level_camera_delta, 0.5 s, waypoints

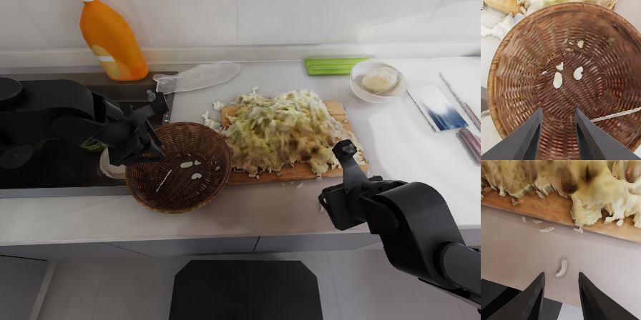R 187 420 152, -14 90 42, 95 -1 32, 37. L -173 382 241, 42 90 15, 38 -2 -92, 35. Base. Camera 483, 0 87 50, 100 0 0

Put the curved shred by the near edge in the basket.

R509517500497526501501 L372465555502469498501
